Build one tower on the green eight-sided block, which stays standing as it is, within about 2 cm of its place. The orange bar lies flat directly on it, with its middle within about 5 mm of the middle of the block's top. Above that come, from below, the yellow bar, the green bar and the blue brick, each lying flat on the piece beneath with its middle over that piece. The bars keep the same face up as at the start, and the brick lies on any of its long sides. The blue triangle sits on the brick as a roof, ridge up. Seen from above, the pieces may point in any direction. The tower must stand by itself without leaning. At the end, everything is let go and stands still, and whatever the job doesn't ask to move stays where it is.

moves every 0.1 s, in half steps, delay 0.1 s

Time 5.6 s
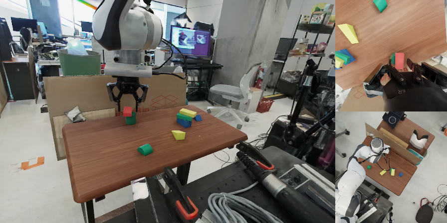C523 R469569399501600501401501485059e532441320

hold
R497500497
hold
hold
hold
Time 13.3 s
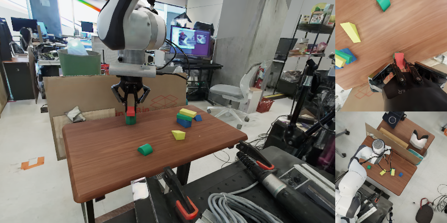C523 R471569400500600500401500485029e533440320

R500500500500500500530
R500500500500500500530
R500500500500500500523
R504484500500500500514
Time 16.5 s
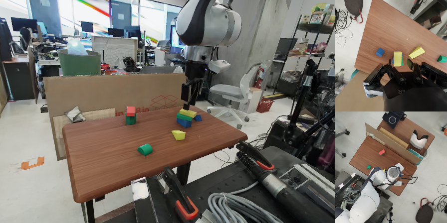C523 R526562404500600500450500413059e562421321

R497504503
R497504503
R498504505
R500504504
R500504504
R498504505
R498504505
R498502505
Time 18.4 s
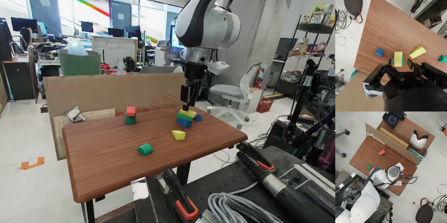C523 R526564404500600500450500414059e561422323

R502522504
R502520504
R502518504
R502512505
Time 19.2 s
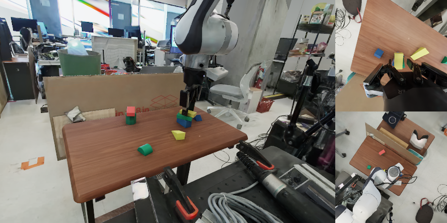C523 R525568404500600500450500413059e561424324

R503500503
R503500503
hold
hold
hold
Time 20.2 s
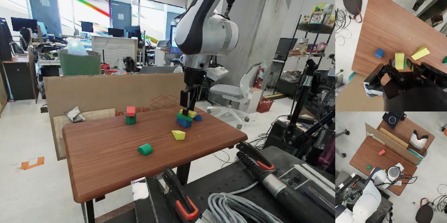C523 R526568405500600500450500413046e561424324

R501500497500500500460
R501500497500502500463
R501500497498502501471
R495482498498502501471
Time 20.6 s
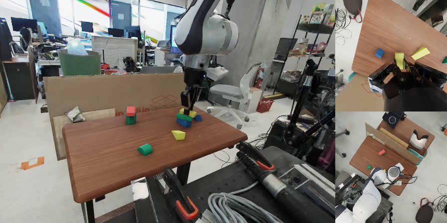C523 R526568405500600500450501413029e560424324

R489466496498500501471
R447450493
R407434487
R362440480
R337454473
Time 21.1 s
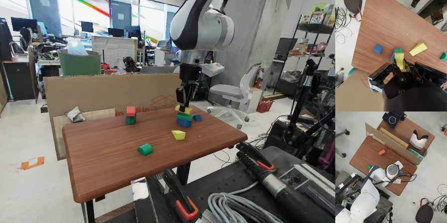C523 R516562405500600502450501413029e557424322

R336470474
R344484479
R364496488
R378502497
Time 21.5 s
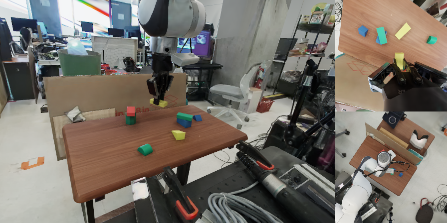C523 R491558400499600502451501413029e549425320

R395510500
R407514502
R425522504
R441528504
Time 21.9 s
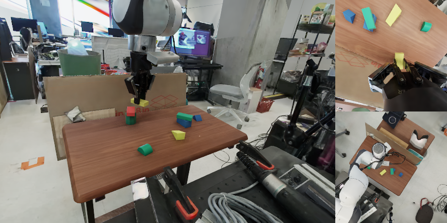C523 R476559398499600502450501413029e542431320

R463528505
R478526505
R489516505
R495506504
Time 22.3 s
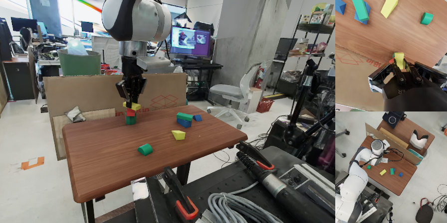C523 R472563399499600501450501413029e539435321

R495498504
R496496502
R498496501
hold
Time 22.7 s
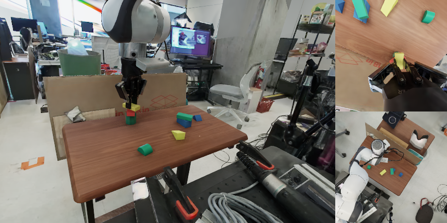C523 R471564399499600501450501413028e539436322

hold
hold
hold
hold
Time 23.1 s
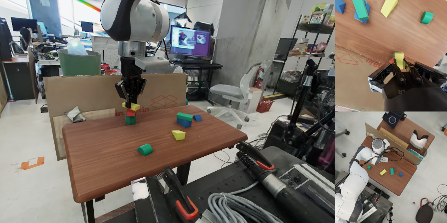C523 R471563399500600500450500413028e538437322

hold
hold
hold
hold
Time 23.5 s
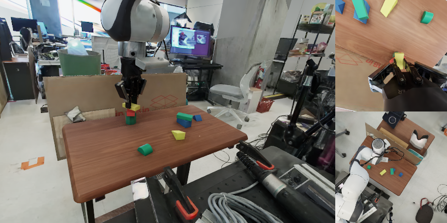C523 R471564399500600500450500414028e539437323

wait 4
R500504500
R498508501
R498512501
R498514501
R496512502
R495508502
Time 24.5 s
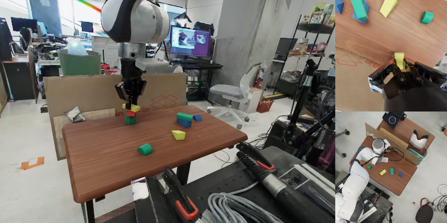C523 R471565399500600499450499414028e539437323

R495504504
R495502504
R495502504
R495502504
R496502502
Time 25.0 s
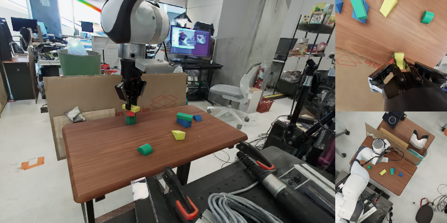C523 R471565399500600499450499414028e538438323

R496502502
hold
hold
hold
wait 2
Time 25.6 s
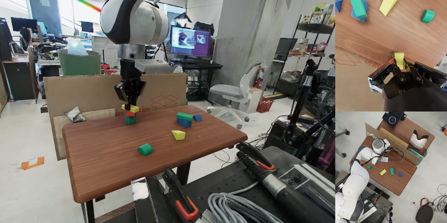C523 R471565399500600499450499413028e538438323

R503500501502502499529
R503500501502502499529
R503500501502502499529
R504500500502500499521
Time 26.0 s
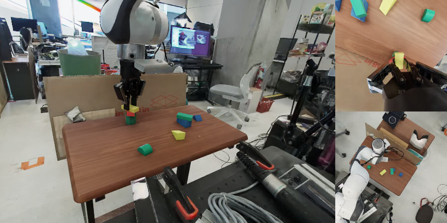C523 R470565399500600500450500414045e538438323

R506484499500500500512
R510466498
R546444500499498498500
R581422501499496498500
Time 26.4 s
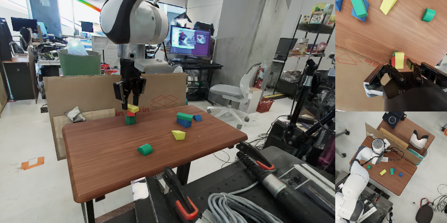C523 R470564401499600501450501414057e540436323

R631442499497490499500
R670466493496484500500
R689496487496482500500
R690514484496480502500
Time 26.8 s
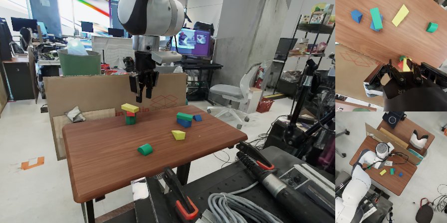C523 R489559405501600502453502412057e546430322

R669520478496480502500
R652516477496478502500
R620512475499480503500
R598508479499480503500
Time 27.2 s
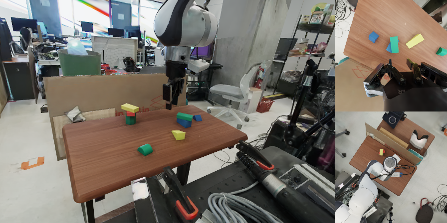C523 R514565406501600500460501408057e555426324

R567504479499484503500
R544504481499486503500
R522496481499488503500
R512490482499490503500
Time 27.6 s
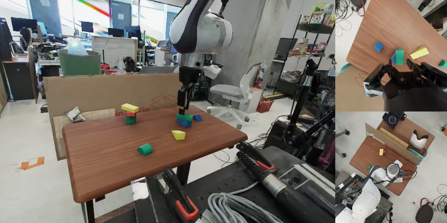C523 R522568405501600500464500407057e559425325

R506488484499494503500
R505486487
R505486487
R505486487
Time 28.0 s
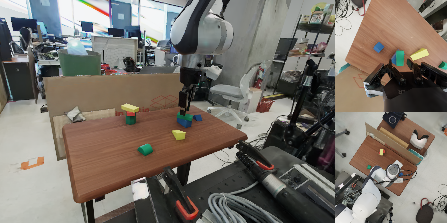C523 R522568405501600500465500406057e559425325

R505486487
R504488489
R501492493
R500496496
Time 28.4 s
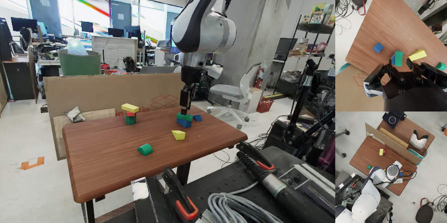C523 R523566403500600500467500406057e560424324

hold
R497504499
R496504502
R497504503
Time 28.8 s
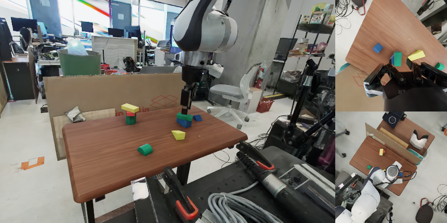C523 R523566403500600500467500406057e561423323

R497502503
R497502503
R497502503
R497502503
R497502503
R497502503
R497502503
R497502503
R497502503
R499502503
R499502503
R499512503
R499518503
R500524504
R500526504
R502526504
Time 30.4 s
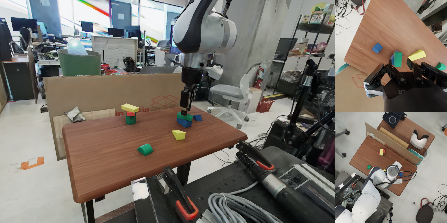C523 R523568403499600500467499406057e561424324

R502524504
R502520504
R502514505
R504508505
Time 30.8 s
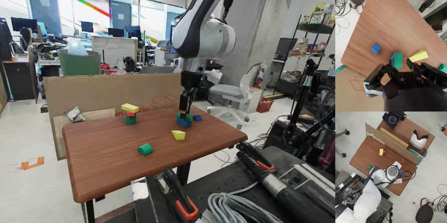C523 R522571403499600499467499406057e560426326

R504504505
R504502505
R504502505
R505502502
R505502502
R505502502
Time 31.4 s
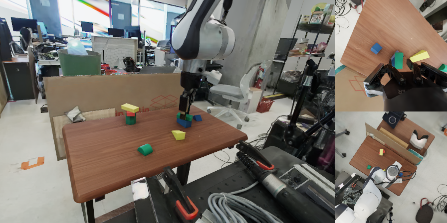C523 R523571403499600500466499406057e560427326

hold
hold
hold
hold
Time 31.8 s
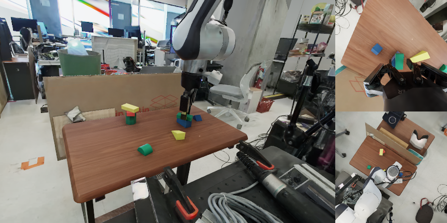C523 R523572403499600500467499406057e560427326

hold
hold
hold
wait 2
R500500500502500499460
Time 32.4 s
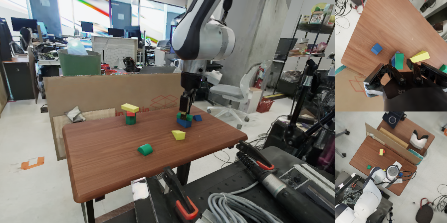C523 R523572403499600500467500406057e560427326

R500500500502500499460
R499500498499500498460
R501500497499500498460
R501500497499500498465
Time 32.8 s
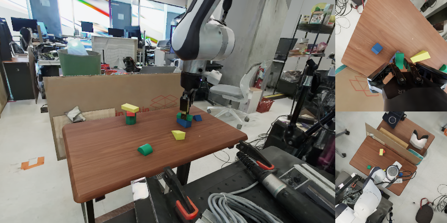C523 R523572403499600500467500406027e559427326

R504500498499500498472
R504500498499500498473
R504500498500502500473
hold
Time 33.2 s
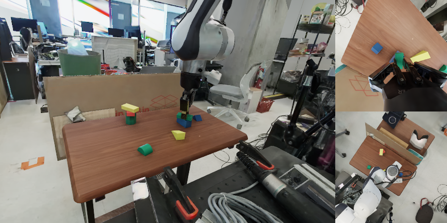C523 R523572404500600500467500406027e559427326

hold
hold
hold
hold
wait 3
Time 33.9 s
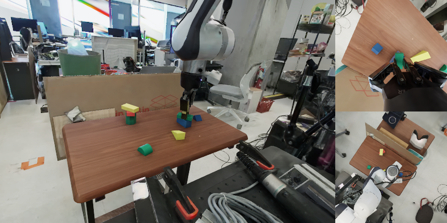C523 R523571404500600500466500406027e559426325

R492484497
R483468496
R442448493
R401430489
R359422483
R335422483
R336430485
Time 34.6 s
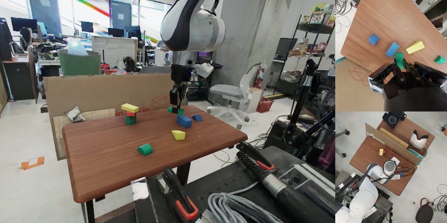C523 R507563402500600501466501406027e555425322

R344438488
R363450492
R375462498
R390486503
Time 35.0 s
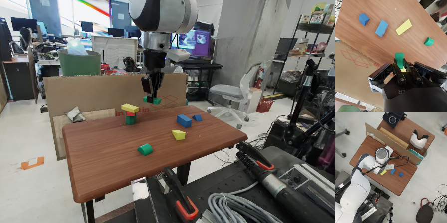C523 R488555399500600501467501406027e548425319

R399506505
R422528506
R441540506
R462540508
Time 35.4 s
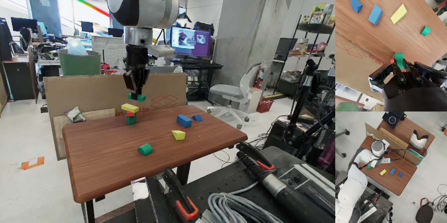C523 R474556398500600501466501406027e542430320

R475532509
R480518509
R482506508
R482498508
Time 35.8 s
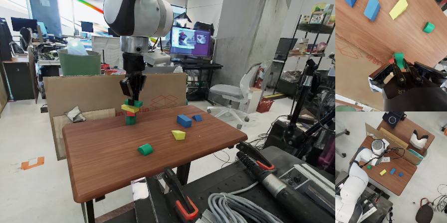C523 R473560399500600500466500406027e541433321

R483496505
R485496505
R487498501
R490500498
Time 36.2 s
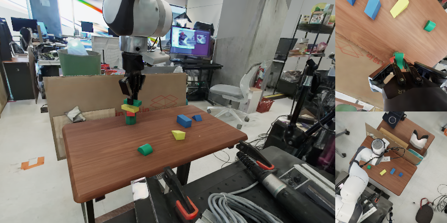C523 R472560400500600501466501406027e540434322

R495502498
hold
hold
hold
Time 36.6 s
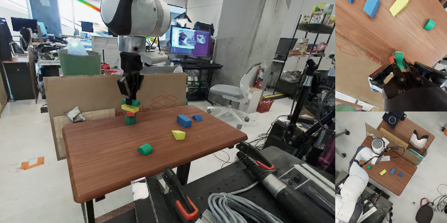C523 R471560399500600500467500406027e540435322

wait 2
R500502500
R498508501
R498510501
R498512501
R498508501
R498506501
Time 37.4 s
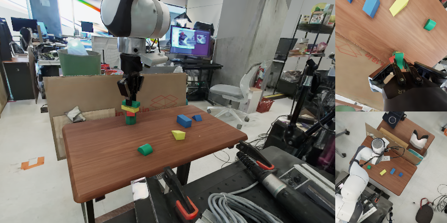C523 R471561399500600500467500406027e540435322

hold
hold
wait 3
R498500501500500500532
R498500501500500500532
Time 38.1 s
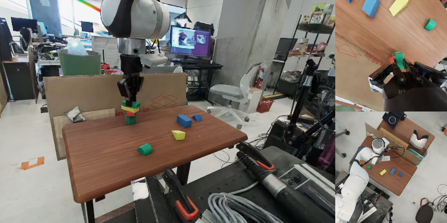C523 R471561399500600500467500406027e539436322

R498500501500500500532
R498500501500500500523
R500486500500500500514
R503470501500500500505
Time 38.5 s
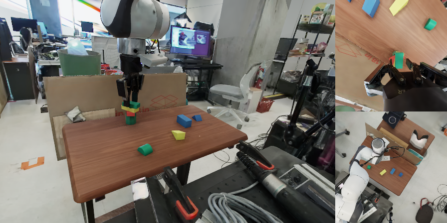C523 R471561399500600500467500406058e540436322

R529444502500506500500
R560422502499514498500
R608440503497524499500
R649466500497534499500
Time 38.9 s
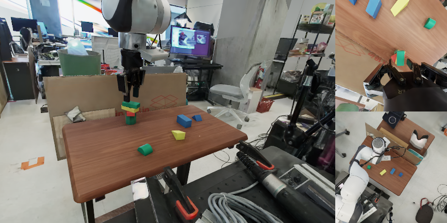C523 R474555403500600502462502408058e542433322

R674500493496540500500
R676522488496544502500
R668532485497544503500
R659532484498546505500
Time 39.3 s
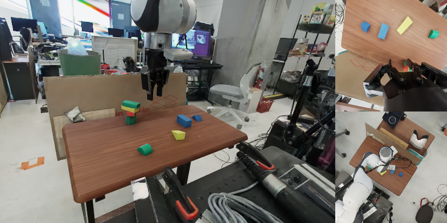C523 R498558407502600501444502417058e549428322

R639532483500546504500
R624530483500546504500
R592530481500544504500
R568532481501540506500
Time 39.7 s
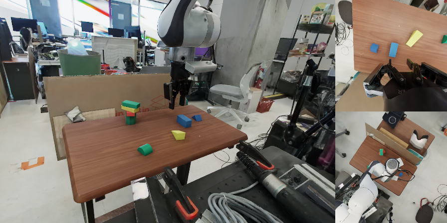C523 R518565407502600500427502431058e554427323

R542528481501532506500
R524526485502526504500
R514518487502518504500
R509508490502512504500
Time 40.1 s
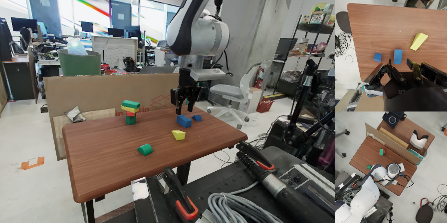C523 R522570406502600500419501441058e554427324

R507502490502508504500
R508496492502506504500
R509496491
R509496490
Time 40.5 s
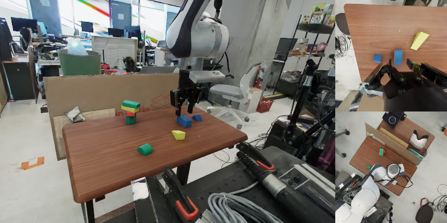C523 R522571406501600500418501443058e554428325

R509496490
R507494490
R503490492
R502490495
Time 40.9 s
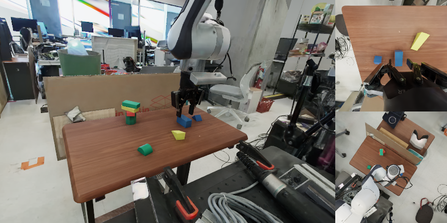C523 R523571405500600501416501445058e554427324

R501490497
R501494497
hold
hold
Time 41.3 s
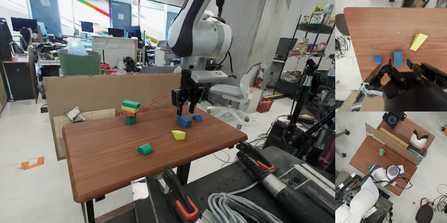C523 R523570405500600501417500444058e554426323

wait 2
R499504503
R499502503
R499502503
R499502503
R499502503
R499502503
R499502503
R499502503
R499502503
R499514503
R499524503
R499528503
R498530505
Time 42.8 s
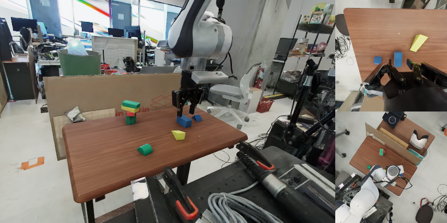C523 R524571404500600500417500444058e554427324

R497528508
R496526511
R494522511
R495522513
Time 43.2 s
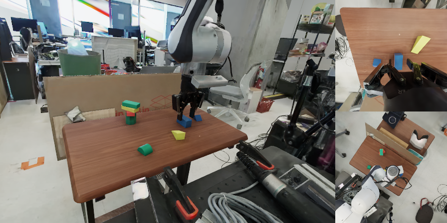C523 R524574403501600500417500444058e554428325

R495522513
R494518511
R494514511
R494508511
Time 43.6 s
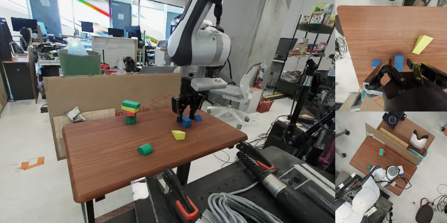C523 R524576404501600500417500444058e553430326

R494506511
R494506511
R495506509
R496506506
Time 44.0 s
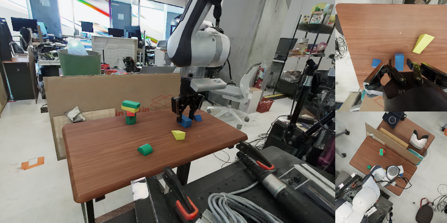C523 R523577405500600500417501444058e553430326

R497504503
hold
hold
hold
